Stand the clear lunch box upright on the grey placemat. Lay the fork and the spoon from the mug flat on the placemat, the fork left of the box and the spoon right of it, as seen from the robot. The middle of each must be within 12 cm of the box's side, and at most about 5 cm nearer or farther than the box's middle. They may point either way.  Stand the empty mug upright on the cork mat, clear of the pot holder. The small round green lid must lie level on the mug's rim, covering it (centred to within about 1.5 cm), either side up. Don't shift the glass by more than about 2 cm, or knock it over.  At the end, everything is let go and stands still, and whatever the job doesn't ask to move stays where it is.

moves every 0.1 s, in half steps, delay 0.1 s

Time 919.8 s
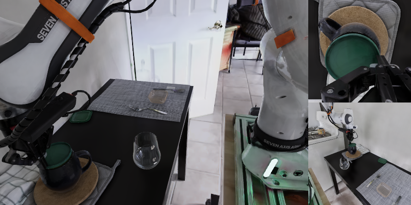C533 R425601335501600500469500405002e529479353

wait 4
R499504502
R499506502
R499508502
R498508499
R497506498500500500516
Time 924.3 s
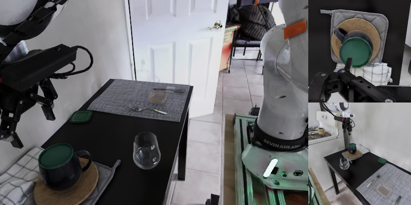C533 R432574333501600500469500405088e545470353

R496502500
R496502500
R496502500
R496502500
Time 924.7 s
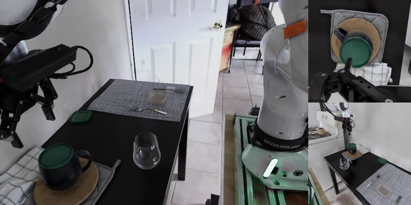C533 R432574333501600500469500405088e545470353

R496502500
R496500500
R496500500
R496498500
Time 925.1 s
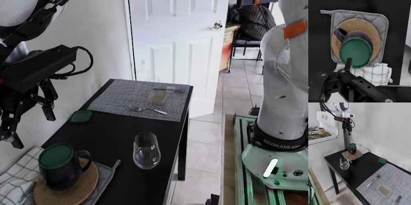C533 R432574333501600500469500405088e544470353

R496498500
R496498500
R497498498
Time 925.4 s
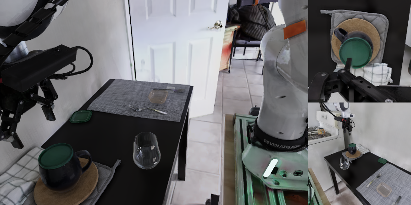C533 R432574333501600500469500405088e544470353

done
